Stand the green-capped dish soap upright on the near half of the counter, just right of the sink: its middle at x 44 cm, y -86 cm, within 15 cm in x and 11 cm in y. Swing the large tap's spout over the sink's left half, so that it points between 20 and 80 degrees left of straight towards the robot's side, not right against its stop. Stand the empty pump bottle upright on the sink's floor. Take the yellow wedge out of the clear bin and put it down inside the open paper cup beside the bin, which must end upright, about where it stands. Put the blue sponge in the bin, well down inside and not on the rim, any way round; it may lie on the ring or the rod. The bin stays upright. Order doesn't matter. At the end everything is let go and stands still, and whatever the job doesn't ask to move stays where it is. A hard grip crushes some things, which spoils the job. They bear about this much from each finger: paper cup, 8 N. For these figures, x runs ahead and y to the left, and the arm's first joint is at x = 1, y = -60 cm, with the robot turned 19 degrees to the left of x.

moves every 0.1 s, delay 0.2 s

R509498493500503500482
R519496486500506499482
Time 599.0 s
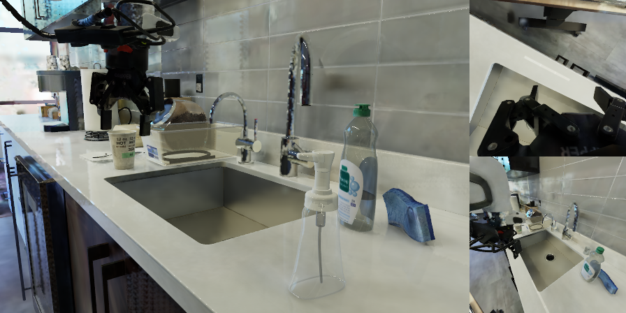C511 R451526420492600498411494546088e385427330

R530493477500510499485
R538490471500512498494
R542488469499513498500
R543486468499513498500
R542486468498513498500
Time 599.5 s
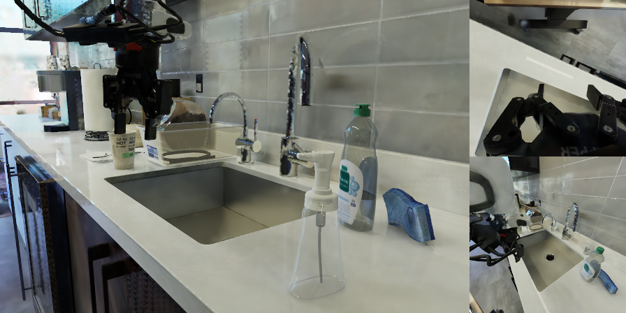C511 R458525415492600500416494553070e384427330

R542487467498513499500
R542488467498513499500
R542488467497514500500
R542489467497514500500
R543489467497514500500
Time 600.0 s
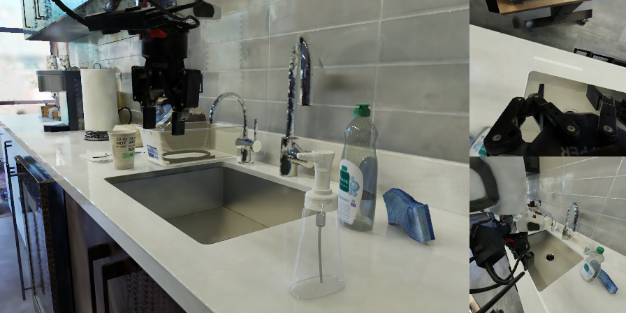C511 R472521404495600502425495566070e382426332

R543490466496514500500
R543491466496514499500
R543491466496514499500
R544492467497514499500
R545492467497514499500
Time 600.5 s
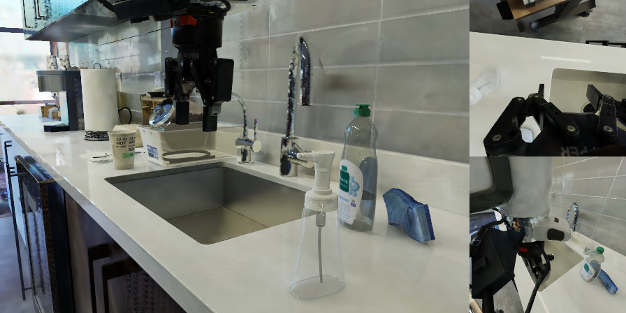C511 R487518393496600503437495578070e385424337

R546494467497515499500
R547495467497515499500
R547496467497515499500
R547496467497514499500
R548497468497514499500
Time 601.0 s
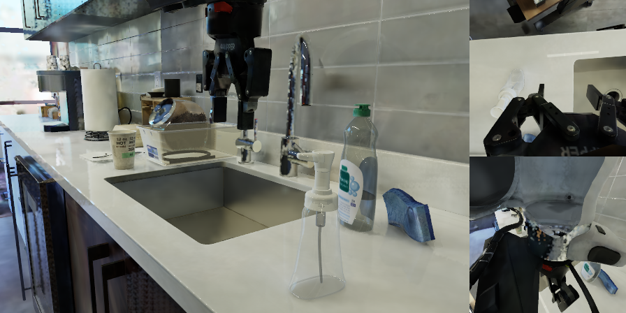C511 R502516380497600503453496588070e392422342

R546497470498514499500
R536498479498511499500
R532498482499510499500
R528498486500510499500
R527498486500509499500
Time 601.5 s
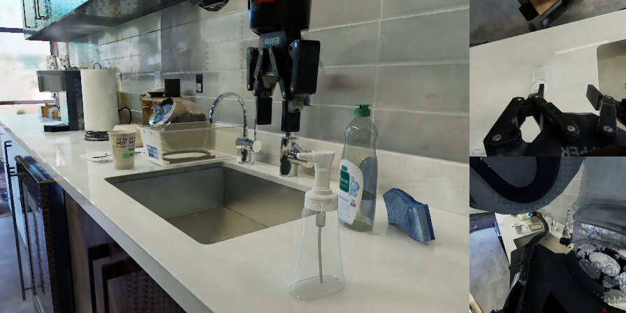C511 R515516369499600500465499594070e401420347

R525498487500508500500
R522498489500507500500
R519498492501507500500
R517498493501506500500
R515498494501505499500
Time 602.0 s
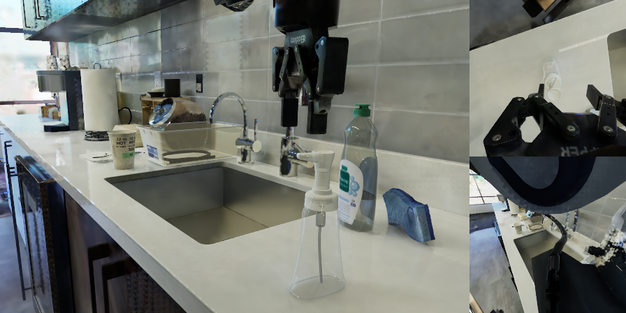C511 R521516365499600500472500596070e406420350

R514498494500505499500
R513498494500505499500
R512498495501505500500
R511498496501504500500
R509498497501503500500
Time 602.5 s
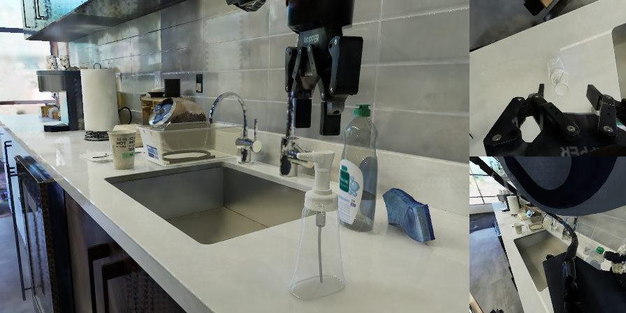C511 R524516363500600500476500597070e409420352

R507498499
R505498500
R505498500
R505498500
R504498499
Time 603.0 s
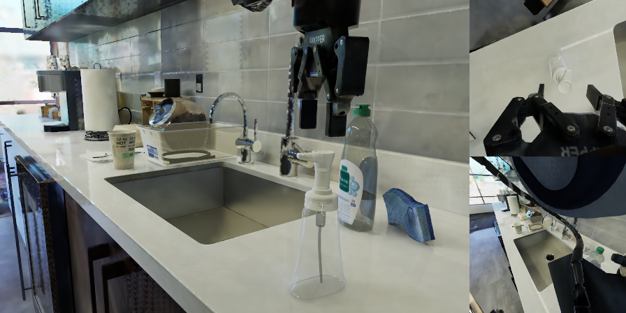C511 R526516362499600500477500597070e410420352

R503499499
hold
hold
hold
hold
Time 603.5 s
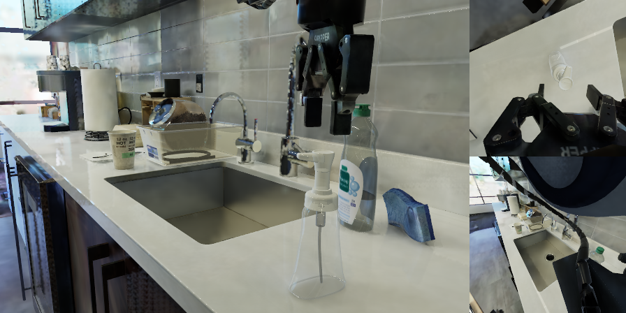C511 R527516362500600501478499598070e411420353

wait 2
R498511502500504500500
R498523503500508500500
R498537504500509500500
R499548504500507499500
R499552503500506499500
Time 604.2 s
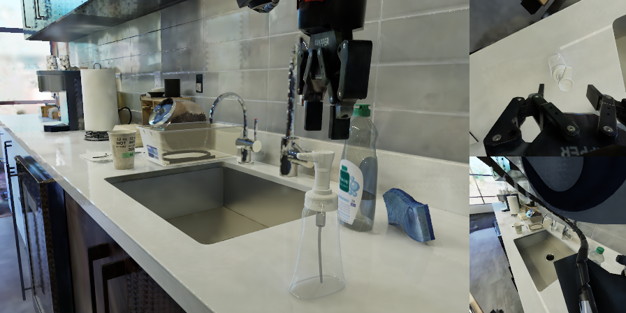C511 R527518362499600501482499598070e412420354

R498547502500504499500
R498540501
R499525501500502499460
R499513501500501498460
R499505501501500498460
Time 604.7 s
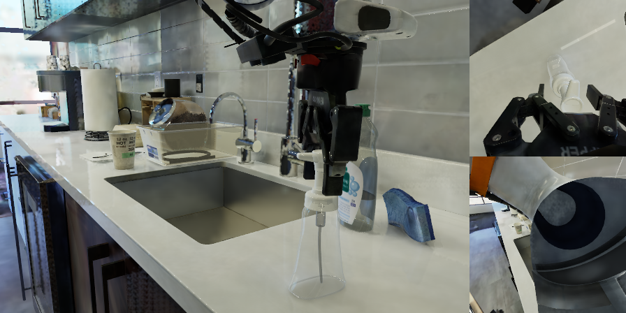C511 R527535363498600500488500599067e418421357

R499502501501500498460
R498502501501500498460
R498502502501500498461
R497502502501500499468
R496502501501500499469
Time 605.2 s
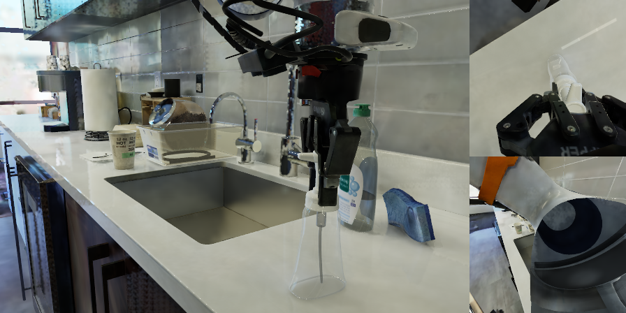C511 R527536363499600500489500599032e419421358

R496502501501500499469
R496501501
R497502501
R497502501
R498502501
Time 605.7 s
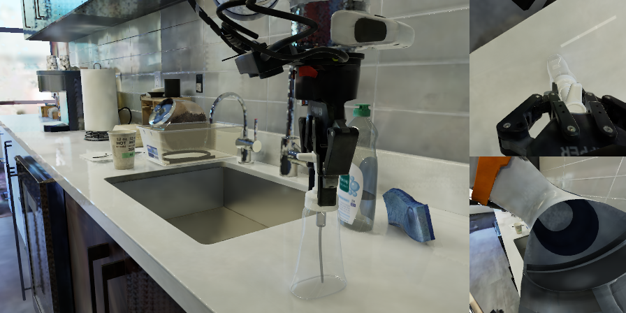C511 R527536363501600501489499599032e418421357

R498490500
R499477500
R499469500
R500461500
R502465499
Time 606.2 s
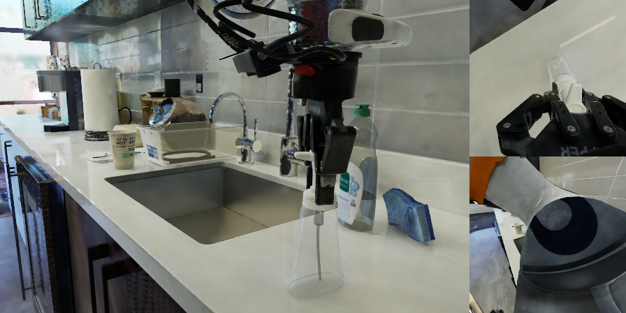C511 R526535364501600502489498599032e416421357

R503473498
R504482496497500501490
R504487496496500501490
R505490496497500501490
R504493498
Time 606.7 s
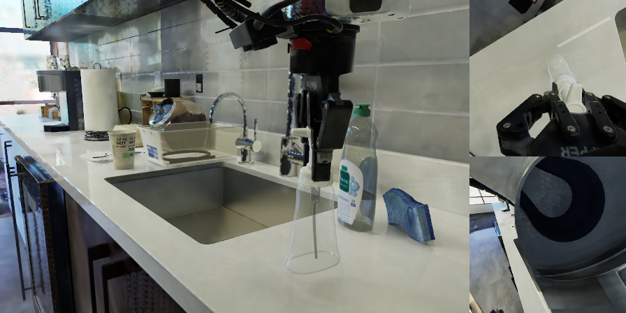C511 R525528364500600503489497599032e413420354

R503497498
R502500499
R501502499
R501503499
R501502499
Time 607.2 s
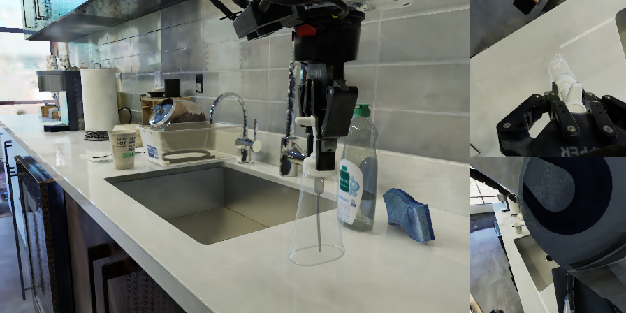C511 R526525364500600501489499599032e413420354

R501502500
R501501500
hold
hold
hold
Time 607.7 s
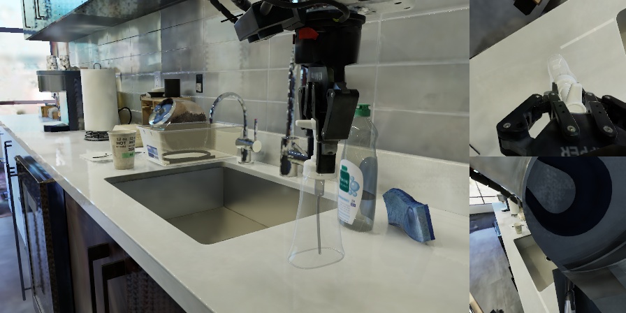C511 R526526363499600500489499599032e413420355

hold
R495499511500499499490
R490499522500498499490
R484500534500496499490
R478500543500495499490
R474500545501495499490
R471499545501495499490
R470499544501495499490
R470499543501495499490
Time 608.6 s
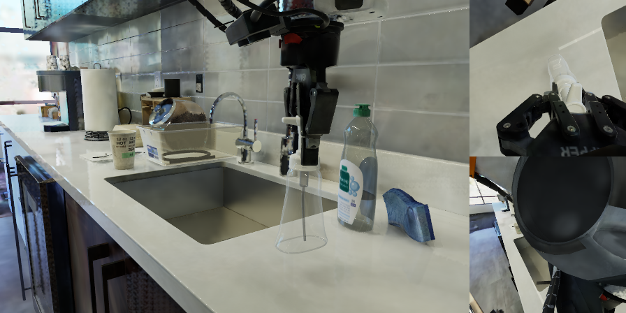C511 R523526376499600499484501599032e412420356

R470499543501495499490
R471499542501495499490
R471499542501495499490
R472500542501495499490
R472502542501495499490
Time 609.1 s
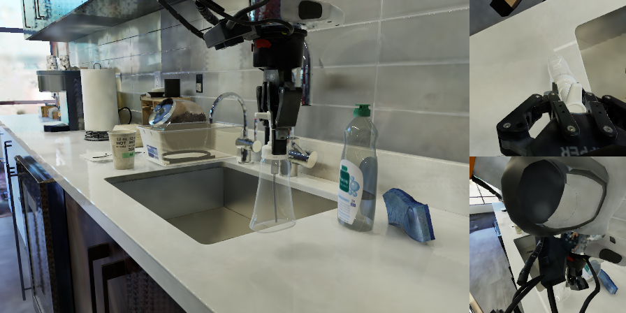C511 R514526395499600499477501597032e409420356

R472503542502495499490
R472507541502496499490
R473510541502496499490
R474517541503496500490
R476523540503496500490
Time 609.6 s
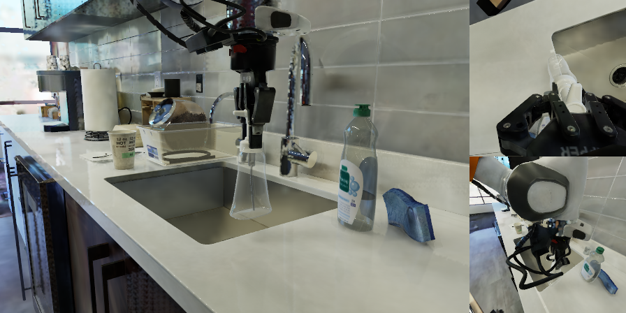C511 R506527411500600498470502595032e408420358

R479531537503497500490
R481537535503498500490
R484543530503498501490
R486546526
R488548522
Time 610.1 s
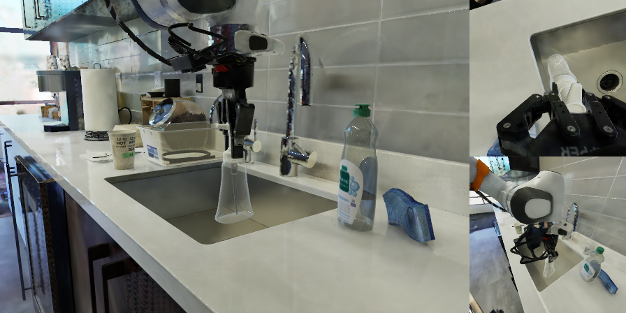C511 R499537424500600498465502594032e411420363

R490549518502500500490
R491551515
R491551513
R493551509
R494549506
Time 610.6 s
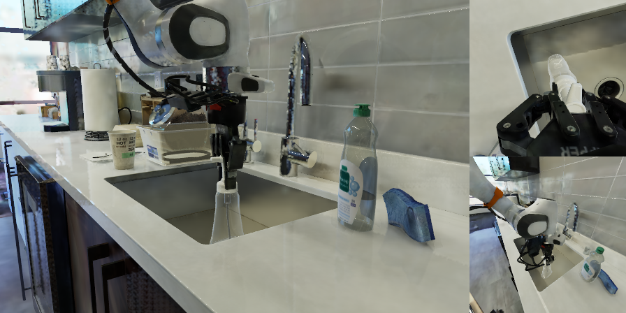C511 R496552430501600498463502593032e417422371

R495544504502500501490
R496537503
R497524503
R498519502
R498515502
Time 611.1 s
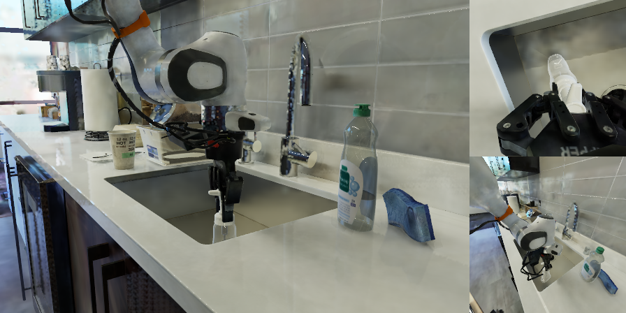C511 R495570432500600498464502593032e425426381

R498514502
R498514502
R498512502
R499511501
R499510501
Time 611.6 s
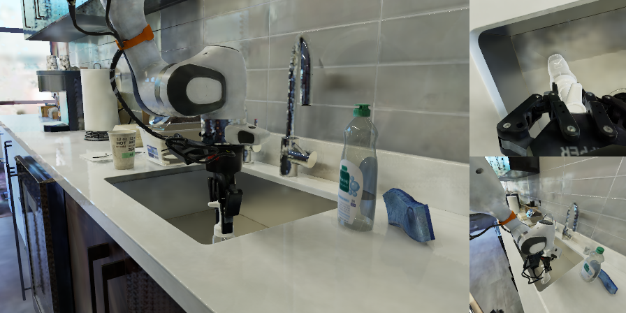C511 R495574432500600498464502593032e427427384

R500510501
R500510501
R500507501502500500531
R500504501502500500531
R500502501503500500531
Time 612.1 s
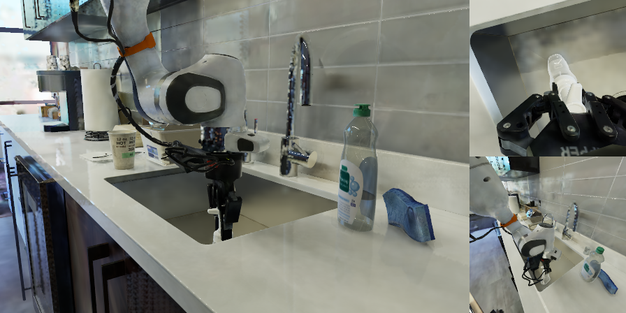C511 R495577432500600498463502593032e429429386

R500501501503500500523
R500501501502500500514
R499501500502500500505
hold
R499502499
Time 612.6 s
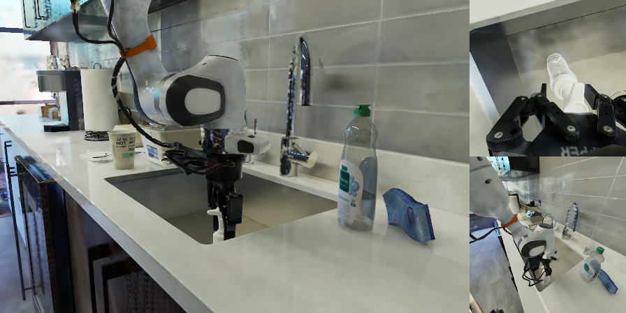C511 R495578432500600499464501593063e429429386

R499502498
R498501498
R498500499
hold
hold
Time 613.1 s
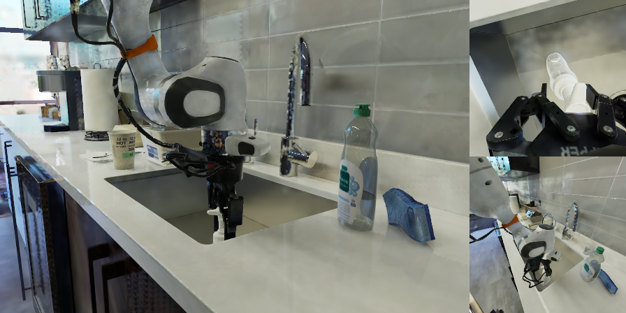C511 R495578432500600500464500593063e429429386

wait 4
R500486500
R500474500
R499452499
R498434497
R504423494499499500526
R511419492498498500526
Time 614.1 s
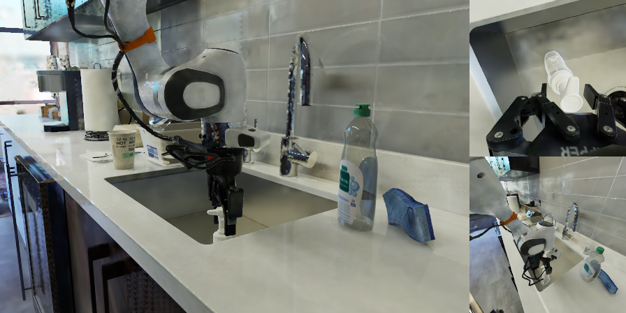C511 R495573433500600502463498593063e427427383

R522421488498496500523
R532425485497494500514
R542429483497492500505
R548432481496490500500
R552435481496490500500
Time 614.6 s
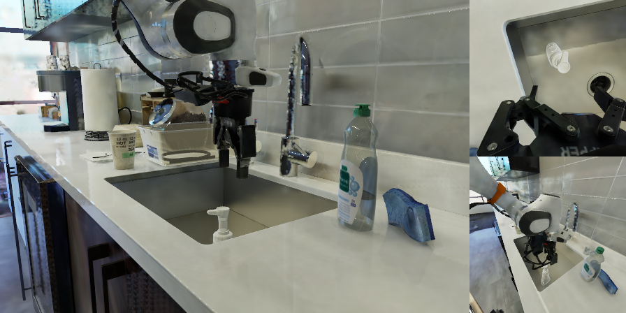C511 R502542432500600504458496591088e416421369

R553436482495489500500
R554437483495489500500
R555439484495489500500
R556451485495491500500
R556462486495492501500
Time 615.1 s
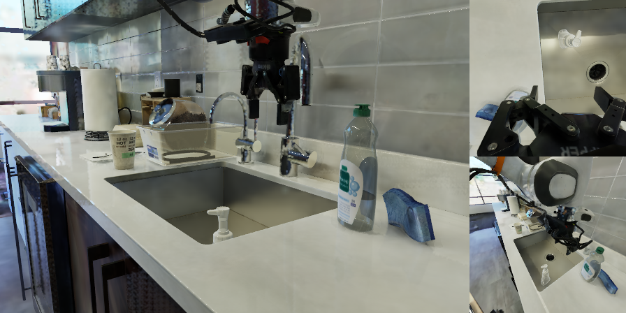C511 R519516426501600505447496584088e417421367

R555476487495493502500
R555485489496494502500
R554491491496495502500
R542496494496497502500
R538498495496497502500
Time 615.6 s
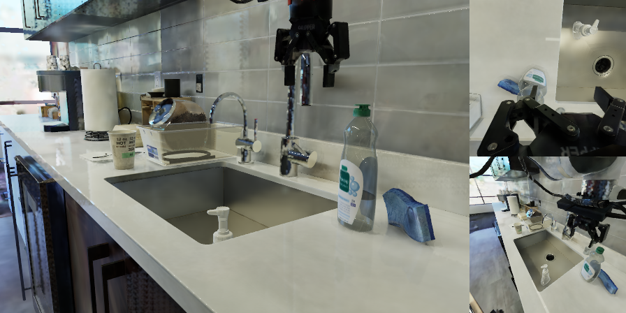C511 R536504421501600503439498579088e425424372

R534500496497498502500
R532499495497498502500
R529500494498498502500
R525500495498499502500
R522500496498499501500
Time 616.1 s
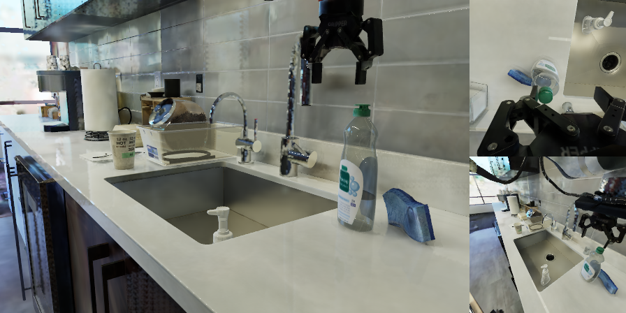C511 R547504419501600502436499577088e433428377

R519500497497499501500
R516500497497499501500
R514500497497500502500
R514500497
R514501497
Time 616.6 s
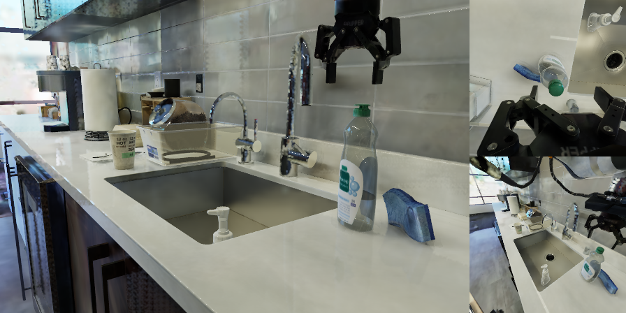C511 R552504418501600502435499576088e437430379

R512501497
R509501498
R506501498
R505501498
R504500499
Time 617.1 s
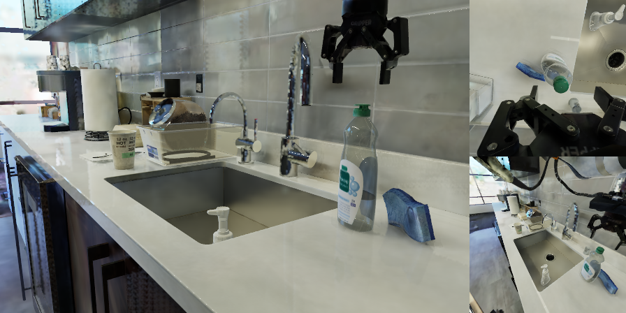C511 R555504418500600502435499576088e440432380

R504500500
R502500500
hold
hold
hold
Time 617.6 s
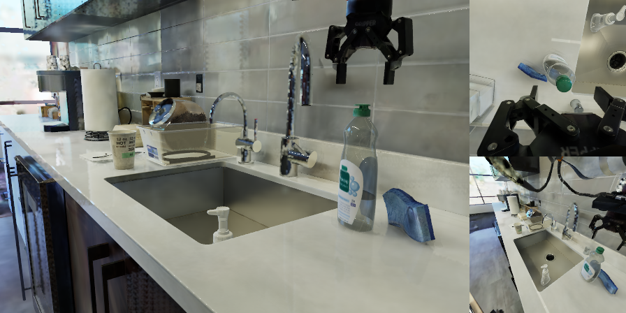C511 R556504417499600500436500577088e442433381

R498499500
R498500500
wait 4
R498503500501493500500
R498507500501486500500
R499511500501479500500
R499515500501476499500
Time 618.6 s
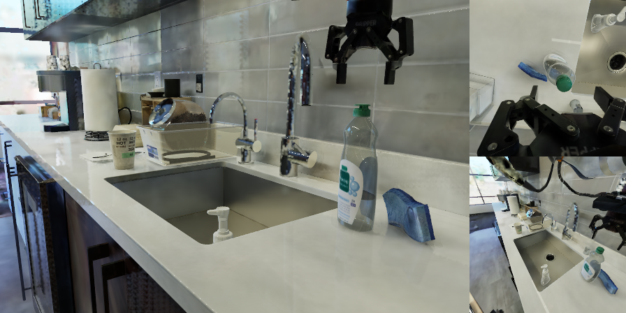C511 R556504417499600500433500574088e442434382

R501517501501474499500
R502518502501473499500
R502517502501472499500
R504517501501472498500
R505518500501471498500
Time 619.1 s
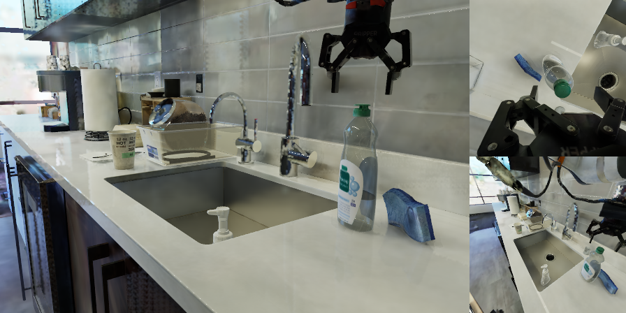C511 R555509418498600500412498547088e442434382

R505518500501471498500
R505518500500471498500
R505518500500472498500
R505518500500472497500
R505518499500471497500
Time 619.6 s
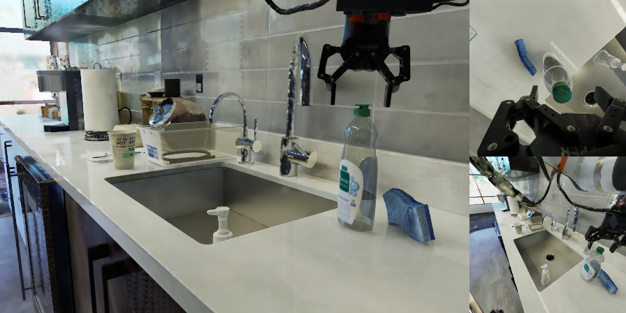C511 R555514418497600501401497512088e443434381

R505518498499474497500
R505518498499477497500
R505520497499485497500
R505522497499491498500
R505517497498496498460
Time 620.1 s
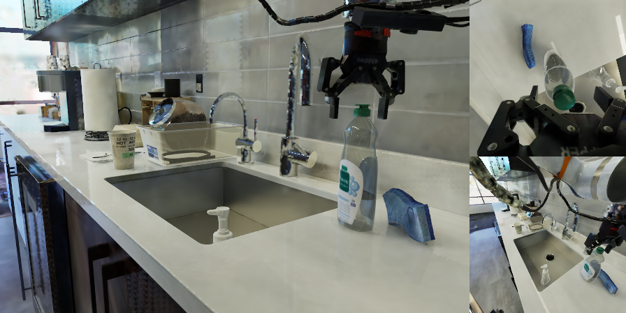C511 R555519419497600501401498484088e443434381

R505511498499498498460
R506506499499498497460
R506503499499499497460
R505503498499499497460
R504503498499499497460
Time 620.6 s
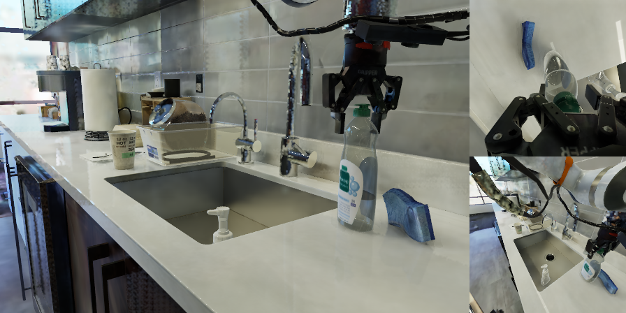C511 R555524419497600501402497479062e444435381

R503503498499499498460
R503503497499500498460
R503503497499500498460
R502503498
R501503498
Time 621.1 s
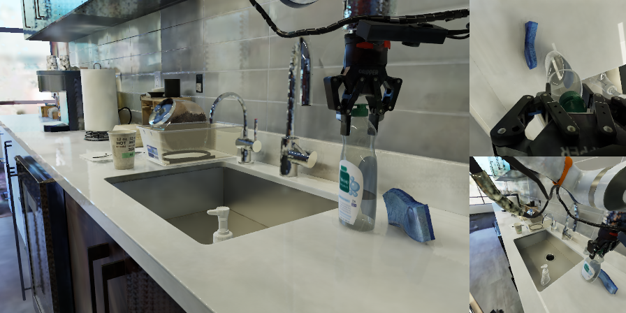C511 R556524419499600500403499478051e444435381

R500503498
R500503499
R500491499
R501479499
R500470499
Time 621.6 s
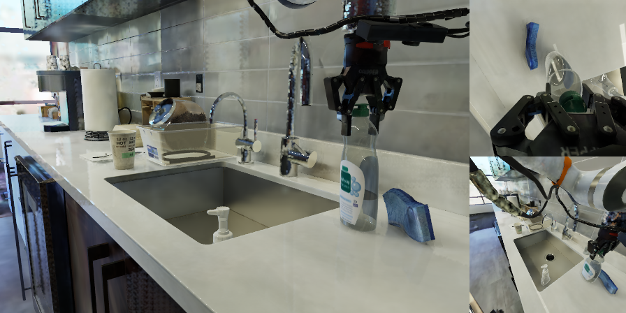C511 R556524418500600500403500477051e444435381

R500462501
R498464502
R496469502
R495477502
R495482502
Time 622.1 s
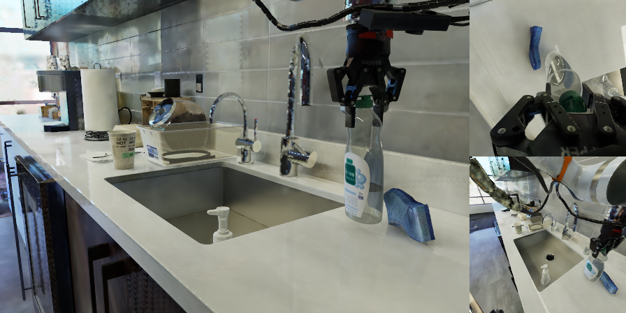C511 R557519418502600500403501477051e443434380

R495483502
R496485502
R497489502
R497495501
R498499501
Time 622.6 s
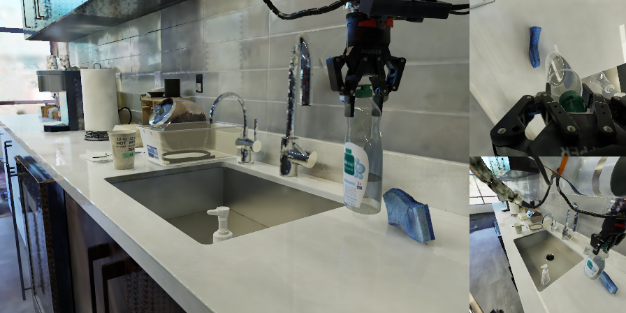C511 R557515418501600500402500478051e443434380

R499502501
R499502501
R500502501
R500502501
R500502501
R500502501
R500502501
R500502501
R500502500
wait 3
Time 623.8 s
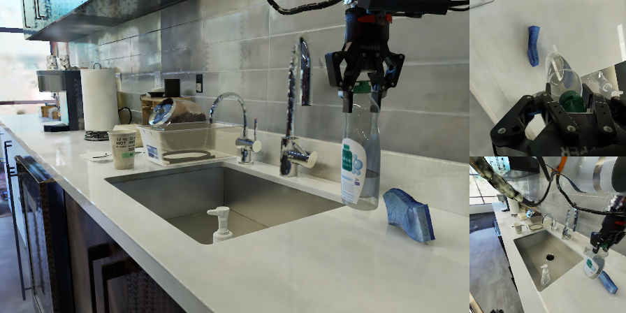C511 R556514418500600499402500478051e443434380

hold
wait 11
R493500491
R486500481
R476499470
R468497463
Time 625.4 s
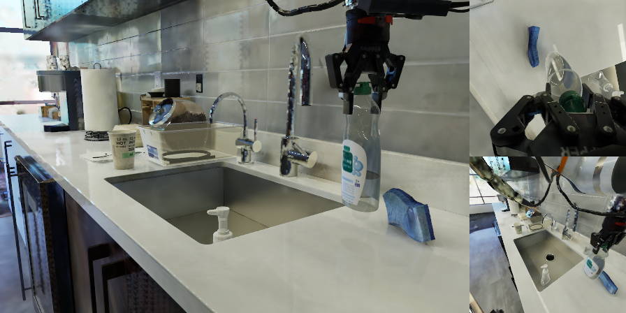C511 R556514417500600500402500479051e442433379

R463495459500499500490
R461495456
R460495455
R461496455
R461497455499498499490
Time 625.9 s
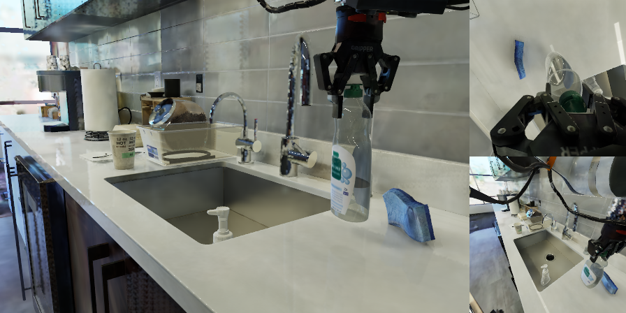C511 R546515404498600501402499481051e433427372

R462497455
R463497456
R465501458498498498490
R469504463498498498490
R474505469498497498490
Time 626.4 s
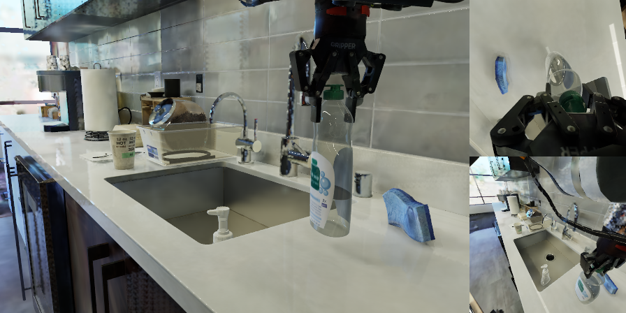C511 R535515389498600502402498483051e422422364

R481509478498497498490
R487510484498497498490
R492511488497497498490
R495509489497497498490
R497507489497497498490
